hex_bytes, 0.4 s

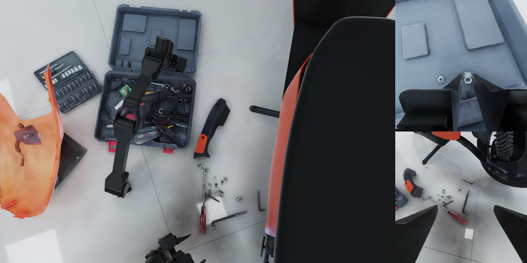R -8 944 -220, 64 65 41, 53 1 -85, 86. L -125 1177 552, 18 83 52, 95 0 -32, 13. Camera 1217, 0 98 18, 100 0 0

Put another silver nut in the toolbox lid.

80080080080080080000078180C8BE7F17F17FFA10
